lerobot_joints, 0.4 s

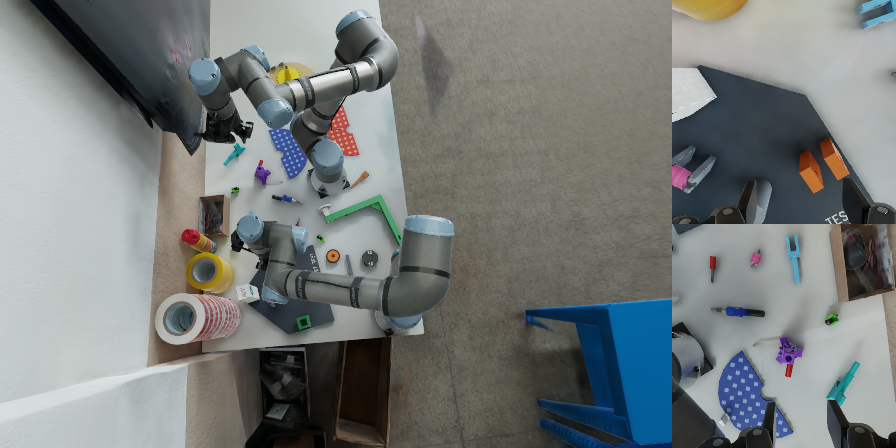R joints -82 -59 -103 -108 90 -52, 269 -402 392, 1 0 -100, 87 -50 0, 39. L joints -124 -95 -110 -68 94 6, 333 -58 163, 1 8 -100, -65 -76 -7, 62. Camera 219 244 1429, -11 -24 -96, -91 42 0
{"right_j1.pos": -81.9, "right_j2.pos": -58.6, "right_j3.pos": -102.7, "right_j4.pos": -108.4, "right_j5.pos": 89.9, "right_j6.pos": -52.2, "right_grip.pos": 45, "left_j1.pos": -124.4, "left_j2.pos": -94.6, "left_j3.pos": -109.8, "left_j4.pos": -68.2, "left_j5.pos": 94.2, "left_j6.pos": 5.6, "left_grip.pos": 71}

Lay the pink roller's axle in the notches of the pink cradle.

{"right_j1.pos": -81.9, "right_j2.pos": -58.6, "right_j3.pos": -102.7, "right_j4.pos": -108.4, "right_j5.pos": 89.9, "right_j6.pos": -52.2, "right_grip.pos": 46, "left_j1.pos": -127.6, "left_j2.pos": -98.2, "left_j3.pos": -107.7, "left_j4.pos": -66.9, "left_j5.pos": 93.6, "left_j6.pos": 5.0, "left_grip.pos": 71}
